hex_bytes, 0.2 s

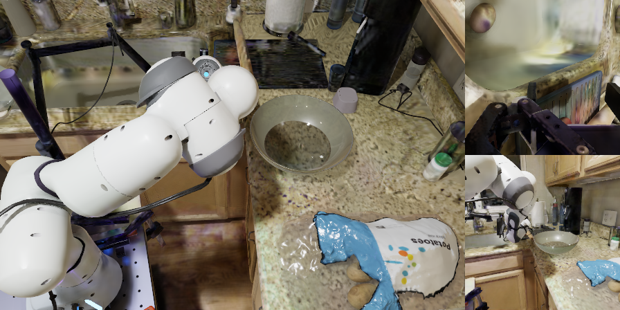R -102 800 965, -11 63 77, 1 -77 63, 73. Camera 863, 0 80 60, 100 0 0

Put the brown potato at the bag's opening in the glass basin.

7527A96DD8427917C62AB
